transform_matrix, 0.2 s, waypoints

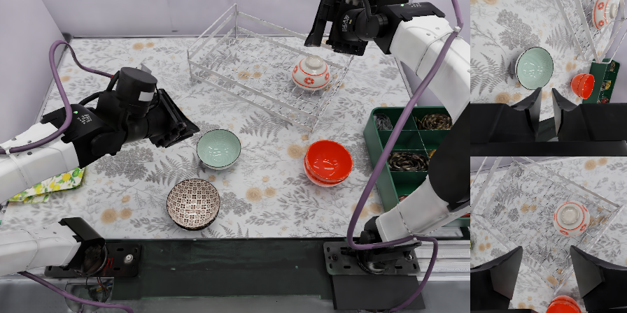R 441 -214 234, 77 24 -59, 7 -95 -29, 73. L 244 89 170, 64 -40 -65, 18 -75 64, 17. Camera -136 -8 706, 50 0 -87, 0 -100 0
right matrix: 0.634 0.071 0.770 0.441 -0.183 -0.954 0.238 -0.214 0.751 -0.292 -0.592 0.234; gripper: 0.073
left matrix: 0.743 0.185 0.644 0.244 0.531 -0.748 -0.398 0.089 0.408 0.638 -0.654 0.170; gripper: 0.017

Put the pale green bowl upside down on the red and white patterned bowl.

right matrix: 0.635 0.070 0.769 0.441 -0.182 -0.954 0.237 -0.214 0.751 -0.290 -0.593 0.234; gripper: 0.074
left matrix: 0.733 0.390 0.557 0.217 0.552 -0.819 -0.154 0.080 0.396 0.420 -0.816 0.126; gripper: 0.040
